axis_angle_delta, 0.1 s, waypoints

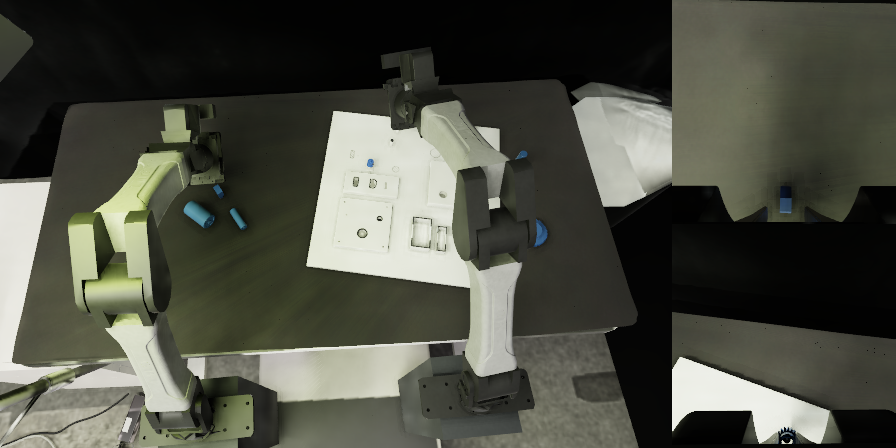R 567 -189 51, 67 7 -74, 11 -99 1, 13. L 480 228 24, 54 0 -84, -1 -100 0, 32. Camera -20 -8 877, 40 -2 -92, -9 -100 -1

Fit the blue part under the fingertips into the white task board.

right position: -0.2 0.0 -1.0; rotation: 0.04 0.68 -0.73 0.3; gripper: 0.0
left position: 1.1 0.0 0.2; rotation: -0.38 -0.86 -0.34 1.3; gripper: 3.1
